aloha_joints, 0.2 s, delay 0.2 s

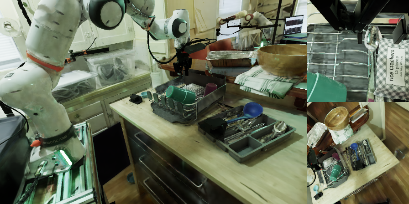R joints -13 39 36 -87 -26 119 -80, 683 176 181, 2 -2 -100, 95 30 1, 48. Camera 183 -641 496, 30 85 -44, 92 -38 -11
[-0.231, 0.676, 0.627, -1.516, -0.446, 2.071, -1.389, 0.57]

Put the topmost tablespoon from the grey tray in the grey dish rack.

[-0.248, 0.646, 0.644, -1.524, -0.410, 2.037, -1.397, 1.00]
